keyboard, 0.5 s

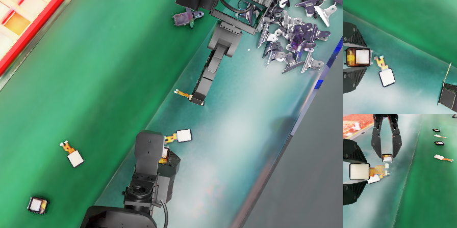R 63 603 162, -34 63 -70, 16 77 61, 33. L -25 657 22, 7 93 37, 99 -1 -17, 37. Camera 707, 0 98 19, 100 0 0

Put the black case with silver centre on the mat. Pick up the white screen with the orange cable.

R> d28 r21 s63 k18 e4 j6 x3 L> d30 s57 e16 x11
